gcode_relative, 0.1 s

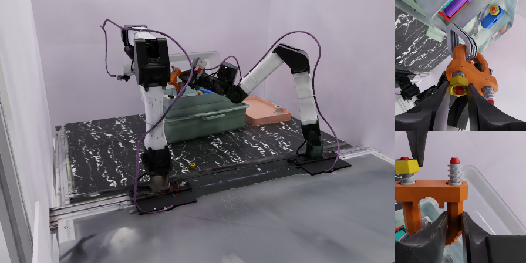R 371 89 286, 64 71 30, 31 -59 74, 17. L 348 171 291, 40 -55 -73, 77 -23 59, 22. Camera -919 553 583, 86 -35 -37, -38 -93 0

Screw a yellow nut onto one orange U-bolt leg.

T1 G91 G1 X0.4 Y-0.1 Z-0.1 A0.0 B0.0 C0.0 S0.0
T2 G91 G1 X0.6 Y-0.3 Z0.8 A3.9 B-7.0 C-7.1 S0.0
